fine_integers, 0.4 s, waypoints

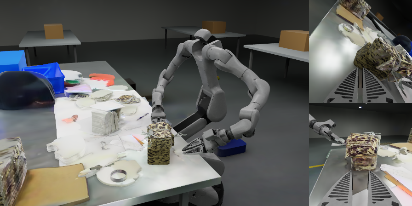R 394 208 59, 29 91 -31, 95 -30 -1, 45. L 373 528 80, 73 -47 -50, -13 -81 57, 10. Camera 965 1685 821, -32 -88 -34, -94 34 0
39421,20839,5881,-16920,-12342,-12267,4533,37257,52811,8031,22866,1662,10569,1046

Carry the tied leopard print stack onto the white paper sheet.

39506,20643,5762,-16978,-12298,-12294,4578,44983,54483,10627,22334,3534,7587,1964
